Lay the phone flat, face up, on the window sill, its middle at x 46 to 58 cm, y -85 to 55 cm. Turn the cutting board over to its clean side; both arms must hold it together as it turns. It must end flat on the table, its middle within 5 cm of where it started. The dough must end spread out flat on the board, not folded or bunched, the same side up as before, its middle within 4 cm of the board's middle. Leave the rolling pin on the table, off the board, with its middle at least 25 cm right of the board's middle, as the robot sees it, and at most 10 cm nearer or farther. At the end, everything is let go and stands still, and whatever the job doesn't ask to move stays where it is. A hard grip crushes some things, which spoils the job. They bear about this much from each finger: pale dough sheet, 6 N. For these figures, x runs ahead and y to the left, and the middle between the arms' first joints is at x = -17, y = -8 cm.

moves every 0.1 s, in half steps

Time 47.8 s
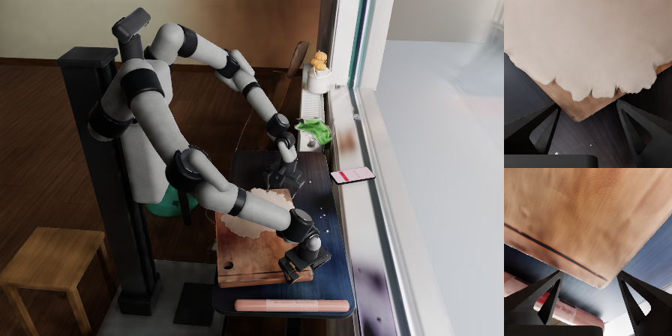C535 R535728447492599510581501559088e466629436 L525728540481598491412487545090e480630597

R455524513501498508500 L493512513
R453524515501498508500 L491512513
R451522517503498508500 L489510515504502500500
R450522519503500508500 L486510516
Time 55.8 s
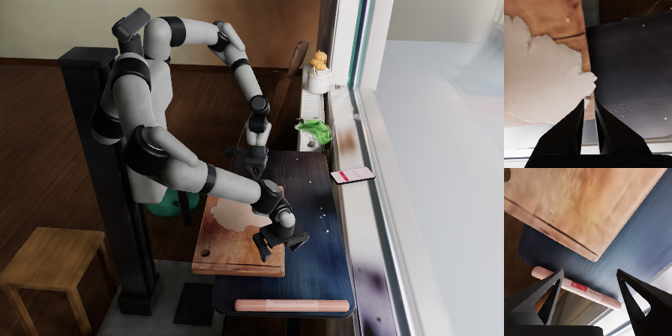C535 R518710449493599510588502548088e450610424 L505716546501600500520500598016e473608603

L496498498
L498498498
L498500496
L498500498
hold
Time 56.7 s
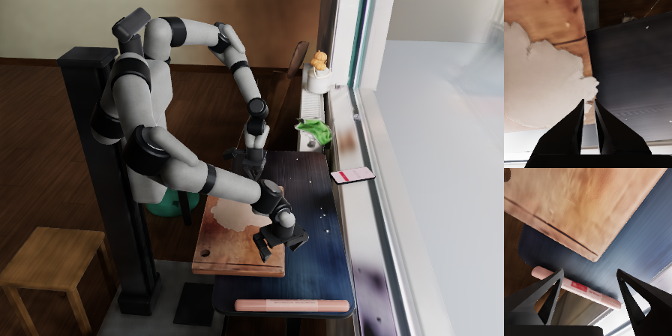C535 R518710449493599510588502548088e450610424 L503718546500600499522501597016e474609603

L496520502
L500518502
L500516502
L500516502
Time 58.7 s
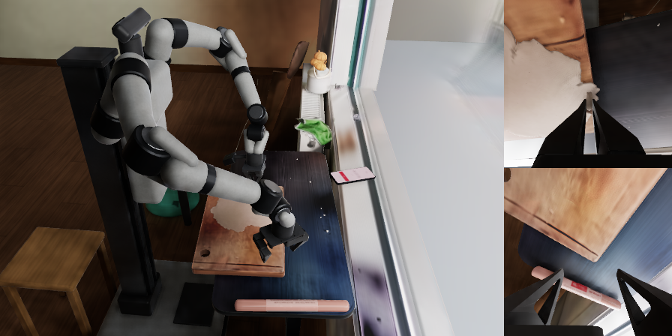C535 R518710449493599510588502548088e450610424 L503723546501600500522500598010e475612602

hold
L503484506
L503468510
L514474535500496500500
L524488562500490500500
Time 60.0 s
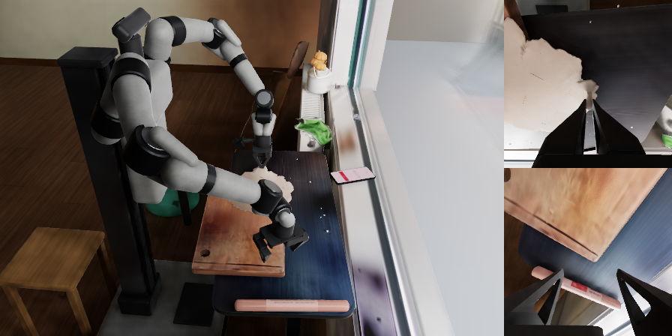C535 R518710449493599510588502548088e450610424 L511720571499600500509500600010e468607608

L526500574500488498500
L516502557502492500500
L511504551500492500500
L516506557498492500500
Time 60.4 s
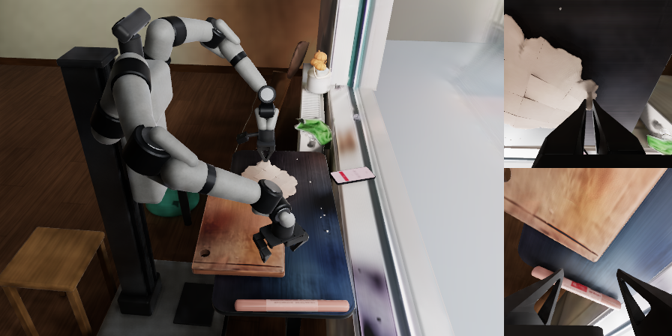C535 R518710449493599510588502548088e450610424 L514721583500600500503500600010e467607610

L520508574500488500500
L512504555500492500500
L509504547498492500500
L512506555498492500500
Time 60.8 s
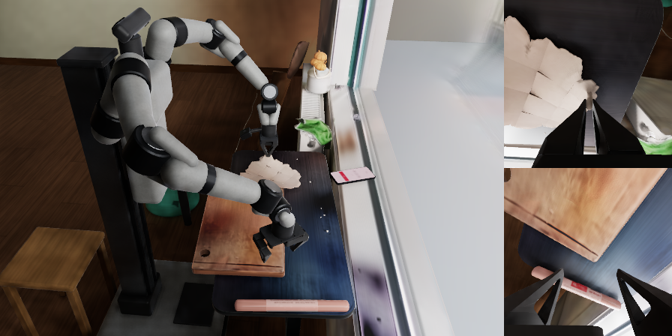C535 R518710449493599510588502548088e450610424 L517722594500600500497500600010e466608611

L516510575500490500500
L507506552500492500500
L505506548500492500500
L510506557498492500500
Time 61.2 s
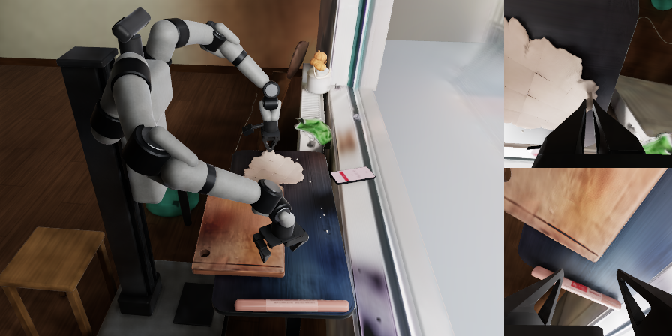C535 R518710449493599510588502548088e450610424 L519723606500600500491500600010e467610611

L512508577500488500500
L505506552500492500500
L502508544498492502500
L507508554498492500500
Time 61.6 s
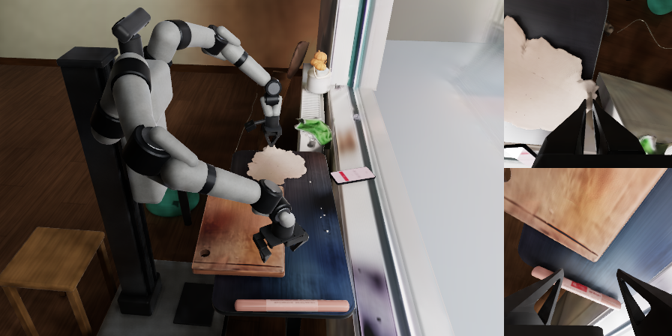C535 R518710449493599510588502548088e450610424 L521725617500600500485500599010e468613611

L511510573500490500500
L501508550500492500500
L498506516500496502526
L501502492496500500526
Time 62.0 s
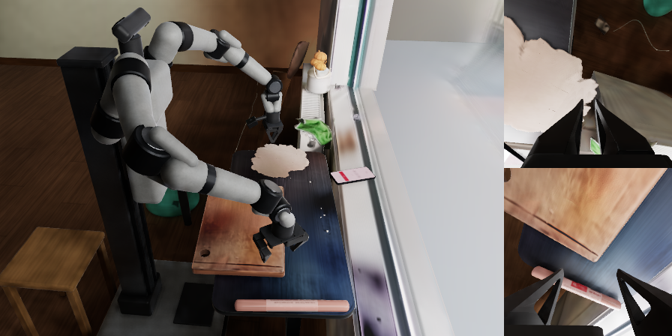C535 R518710449493599510588502548088e450610424 L522726626500600501480499598026e470617610

L501502492498500500516
hold
hold
hold
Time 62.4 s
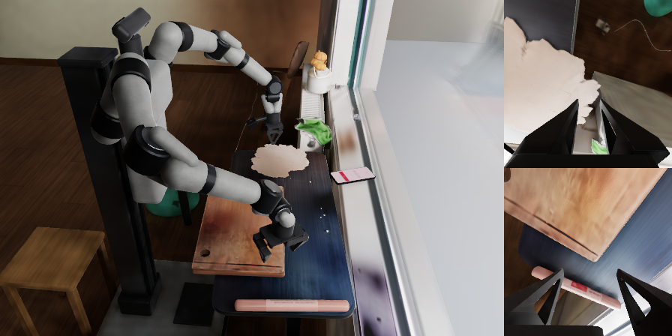C535 R518710449493599510588502548088e450610424 L522726626500600501481499598034e470616610

hold
L501456490498500500531
L504412481498500500531
L517382474502500498540
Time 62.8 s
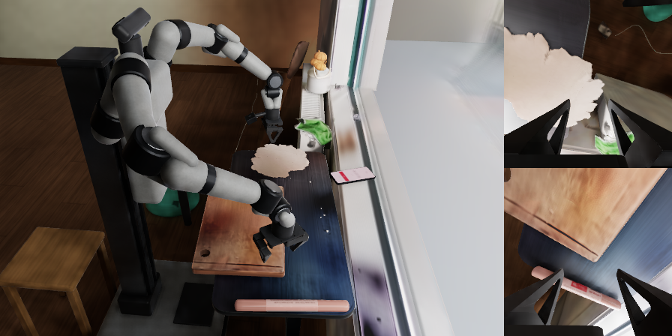C535 R518710449493599510588502548088e450610424 L522717622498600499480500598068e467611611

L523380473504500496525
L514430480502502498514
L506476495
L494502505
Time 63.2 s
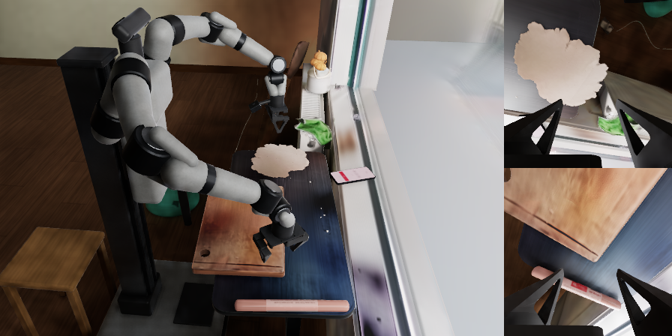C535 R518710449493599510588502548088e450610424 L525704618501600499481501598087e464602611

L495504507
L495502507
L496502504
L496502502
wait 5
R484498502504494496500 L483500476494498499500
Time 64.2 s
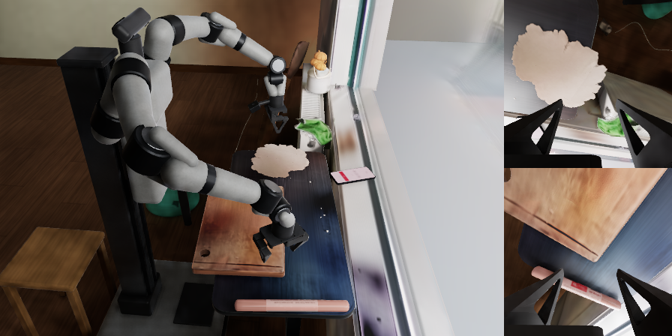C535 R518710449493599510588501548088e449609424 L524705618500600500481500598087e463602612

R468496503507488491500 L467502451490498497500
R456496500509486489500 L459502438485498495500
R458494498507486489500 L468494441487496493500
R460490500507486487500 L468494443487496493500
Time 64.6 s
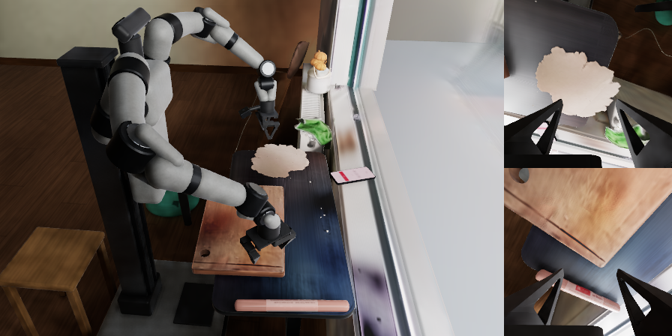C535 R510709449499599515583492556088e443606421 L515706606501600491479509597087e457599615

R460490504509486487500 L466496441487498493500
R458494502509486489500 L466496439485496493500
R458494502509486489500 L464496439485496495500
R458494504509486489500 L466496441487496495500
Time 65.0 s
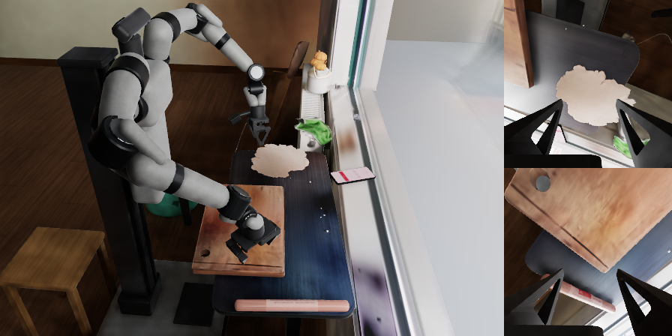C535 R502708450505598521576482563088e436602420 L506707594504598482478519596087e451596617

R460498504509486489500 L466500439487498495500
R460500502507484489500 L466502439487498493500
R458502504507484489500 L466502439485496495500
R456506506509486489500 L465506437485496495500
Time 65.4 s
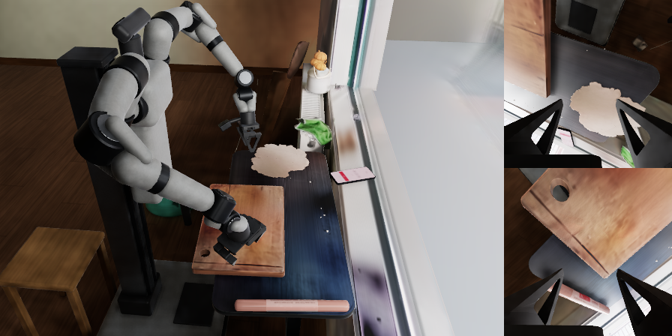C535 R495708450511596527566473570088e430600419 L498708583507596474477527593087e446595618

R456510506511486489500 L465510437485496493500
R452514505509486491500 L459514436485498495500
R450518507509486491500 L460518440486498497500
R453518509509486489500 L466518439485498495500
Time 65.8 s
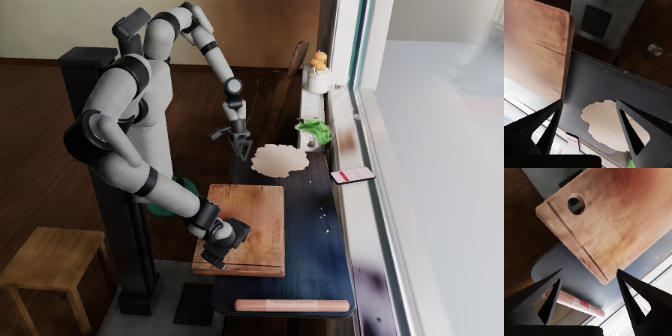C535 R486711451516593533556464574088e426599419 L490711571510593465475536590087e445596618

R452520507509486491500 L461518438485500495500
R454522507509486491500 L459518438486500497500
R458522506509486489500 L463518435485498495500
R460522504509488491500 L465518437487498495500
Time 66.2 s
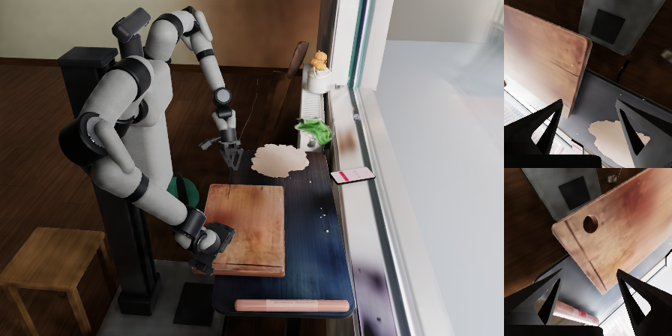C535 R477715452518589541545455577088e424600418 L482716560513590458474544586087e446600619

R472514503506492495500 L475512456490500499500
R480512500504494496500 L482508466492502499500
R482512500503494494500 L487506467492500497500
R478512500503494494500 L484506463492500497500
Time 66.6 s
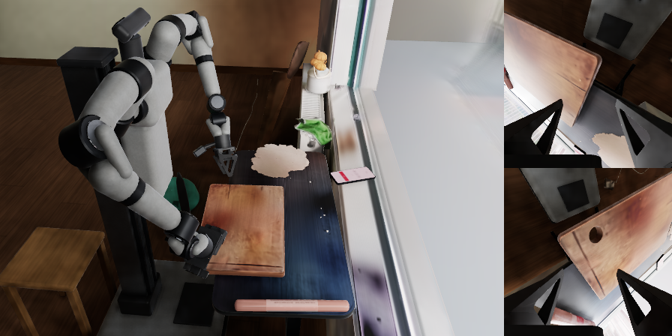C535 R473717453520587545539451578088e424601418 L478718554514588454474548584087e448603619

R478512500504496496500 L483506468492500497500
R486508499504496498500 L489502475494500497500
R490506499 L492500479
R490506499502498498500 L496500480
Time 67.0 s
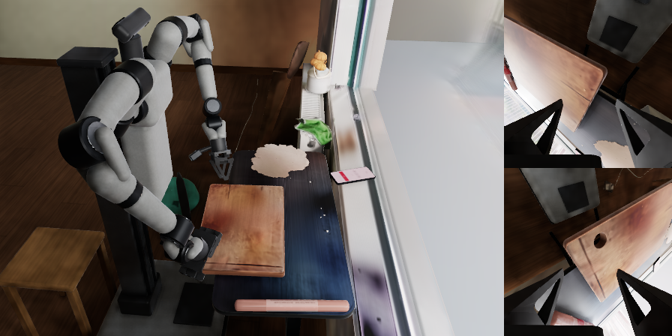C535 R471718453520586547537449578088e424602418 L476719550515586452474550583087e449605619

R488506501 L496502482496502498500
R490506501502498498500 L496500484
R492504499 L495500486
R492504499502498498500 L497500486496500498500
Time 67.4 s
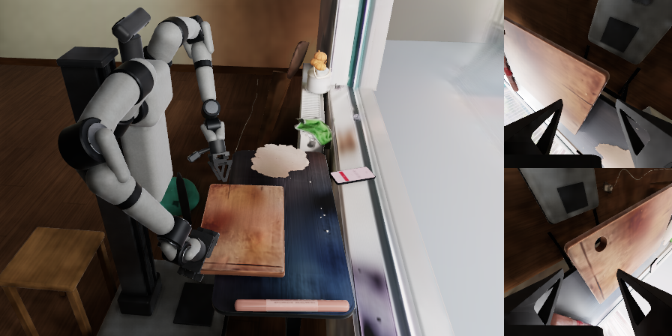C535 R470719453521585548535448578088e424602418 L474720548515586451475551582087e450606619

R492504499 L496500484
R496504498 L499498488
R498504498 L501496492
L503496492
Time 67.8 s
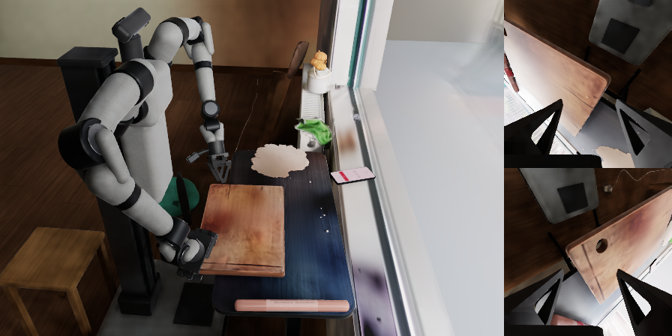C535 R469720453521585548534447578088e424603418 L474720548515586451474551582087e451607619

L503496494
L503496494
L503496494
L504498496
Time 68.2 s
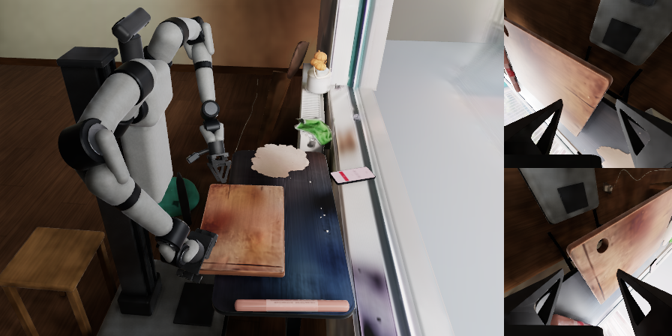C535 R469720453521585548534447578088e424603418 L474720547515585450475552582087e451607619

hold
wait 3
R498500500 L497500492
R498498502 L495500486
L492500485
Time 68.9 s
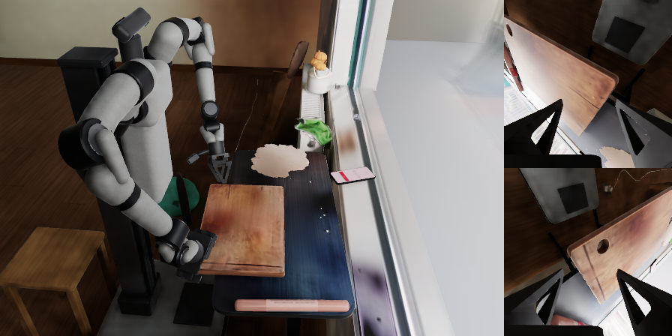C535 R468720453521585548534447578088e424603418 L474719545516585449475553581087e451608618

R500500504 L491504491
R500500502 L491506493
R498498502 L493504491
R498498504 L491504491
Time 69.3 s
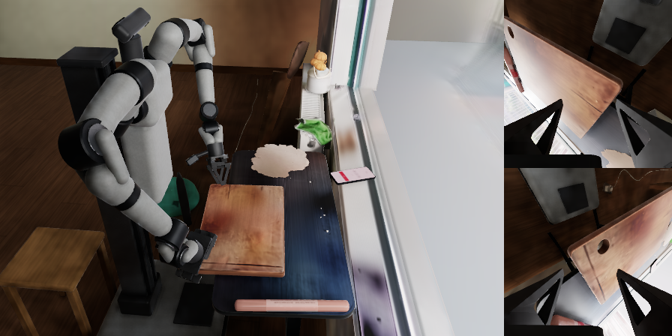C535 R468720453521585548534448578088e424603418 L474719542516585449475553581087e452609618

R498498504 L491504493
L492504497
L494504499
L492504499
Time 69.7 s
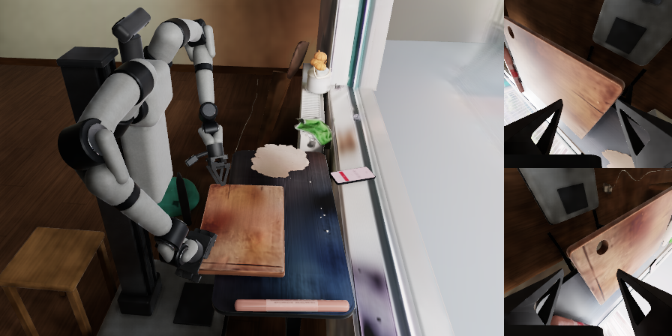C535 R468720453521585548534447578088e424603418 L474719542516585449475553581087e452609618

L492504499
L492504499
L492504499
L492504499
L492504499
R503512508 L495516507
R503526514500498500500 L495528515500498502500
R504532518 L495538507
R500500500500500500500 L500500500500500500500
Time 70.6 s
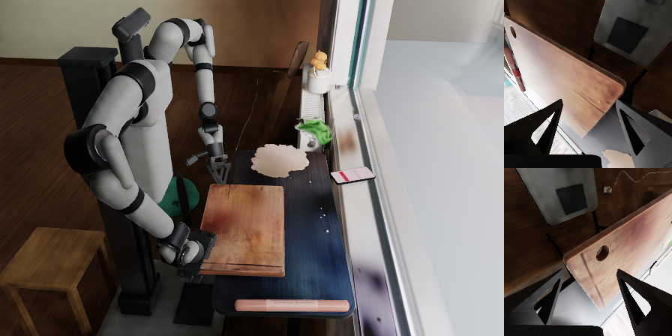C535 R468723456521585549534447578088e426605418 L474718541517584448476554580087e452609618

R500500500 L500500500
R504502498 L499508506
R500506504 L498502504
L498502504
